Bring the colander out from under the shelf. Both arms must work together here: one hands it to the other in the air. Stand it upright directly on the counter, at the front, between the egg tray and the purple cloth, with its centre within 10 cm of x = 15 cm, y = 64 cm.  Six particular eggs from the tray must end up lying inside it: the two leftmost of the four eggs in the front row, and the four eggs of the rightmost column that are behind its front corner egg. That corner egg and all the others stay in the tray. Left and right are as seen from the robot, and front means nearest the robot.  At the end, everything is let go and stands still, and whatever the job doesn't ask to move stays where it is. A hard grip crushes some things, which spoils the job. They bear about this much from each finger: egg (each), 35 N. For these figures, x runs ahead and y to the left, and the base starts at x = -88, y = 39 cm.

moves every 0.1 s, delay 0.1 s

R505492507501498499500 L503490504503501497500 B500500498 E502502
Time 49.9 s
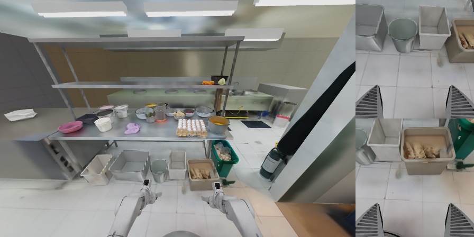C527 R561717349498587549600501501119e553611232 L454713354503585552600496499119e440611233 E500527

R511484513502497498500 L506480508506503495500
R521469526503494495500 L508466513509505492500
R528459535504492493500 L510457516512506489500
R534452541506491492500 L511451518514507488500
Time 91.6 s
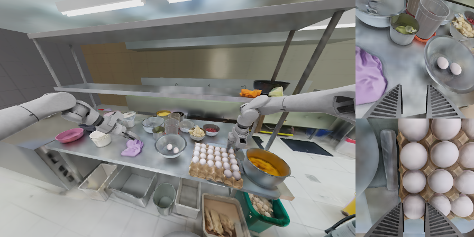C527 R601637386506598519404500527038e622527299 L433610387543579543589469468045e386528272 E500527

hold
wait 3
R500488500
R500477500
R496462502
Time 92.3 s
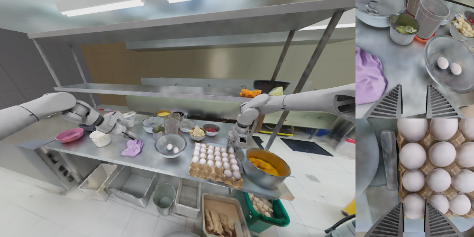C527 R601634386506598519404501527038e622526299 L433610387543579543589469468045e386528272 E500527

R492452503
R474459509504497501500
R458470513507494500500
R444485515508492500500
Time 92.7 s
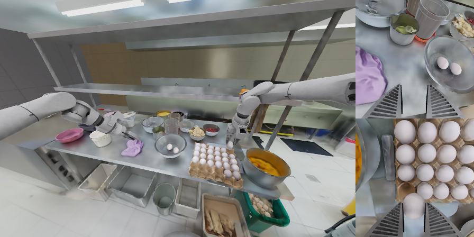C527 R594620387505598521403500525038e622520299 L433610387543579543589469468045e386528272 E500527

R436495517509491500500e492504510
R434500517510490499500e490509512
R437508511509490499500
R436507512509490500500
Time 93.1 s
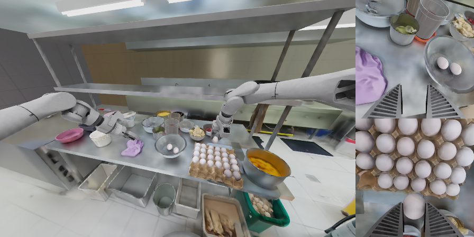C527 R568616395502594535401497512038e618520303 L433610387543579543589469468045e386528272 E500527

R433504514509490500500
R433504515509490499500
R432504514509490499500
R432504514509490500500e471516520
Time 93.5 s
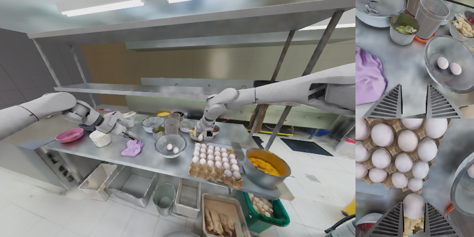C527 R542617401497588548400497499038e609522310 L433610387543579543589469468045e386528272 E500527

R431504514509489500500e469519519
R435511512509490499500
R434511513509490499500
R442522511507492500500
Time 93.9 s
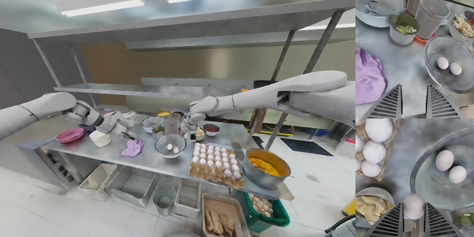C527 R515618407490580558401499484038e596528317 L433610387543579543589469468045e386528272 E500527

R452532509506494500500
R472544503503497500500
R487551499
R496541499
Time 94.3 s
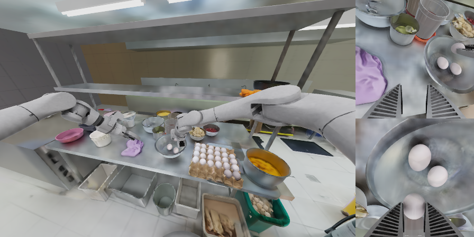C527 R499630411485576563402500478038e584536321 L433610387543579543589469468045e386528272 E500527

R499529499
R500516500500499500516e499514498
R501508500500499500516
R502504499499500500509
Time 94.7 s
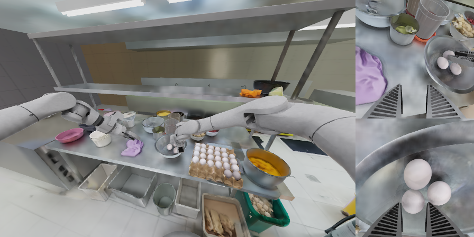C527 R498639410485576563403500477048e582543321 L433610387543579543589469468045e386528272 E500527

R502502501
hold
hold
hold
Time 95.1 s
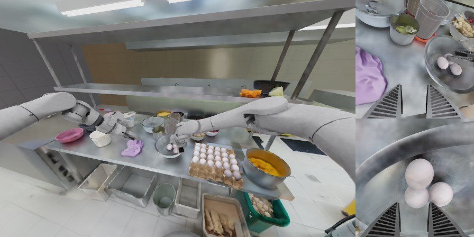C527 R498640410485576563403500477052e582543321 L433610387543579543589469468045e386528272 E500527

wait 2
R501487499
R502474499
R511458498500501500500
R519448495499502500500
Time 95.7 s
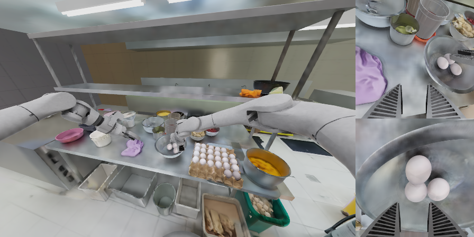C527 R499634409485577562403499477052e585540320 L433610387543579543589469468045e386528272 E500527

R540460489495506500500
R558477483493508500500
R567490479491510500500
R570495477490511500500
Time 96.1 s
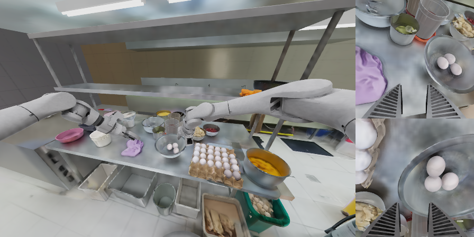C527 R516622403490582556401497486052e597531317 L433610387543579543589469468045e386528272 E500527

R571499476490511500496e541498475
R570499476490510500500e539501473
R569500475490510500495
R569499475490511500500
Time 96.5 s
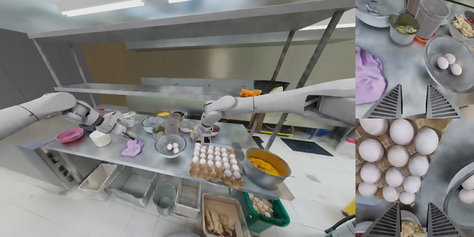C527 R543622393497590544400496500048e613529308 L433610387543579543589469468045e386528272 E500527

R570499475490511500500
R569499476490511500500
R570499476490511500500
R569500476491511500500
